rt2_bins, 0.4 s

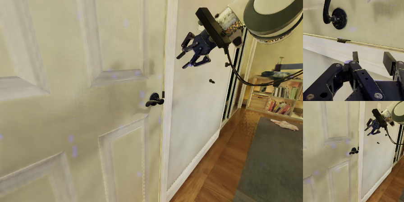R 752 -56 307, 77 7 -63, 64 -2 77, 45. Camera 470 448 314, 64 -70 -31, -74 -67 0

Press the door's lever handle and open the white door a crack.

0 126 155 104 129 135 133 123
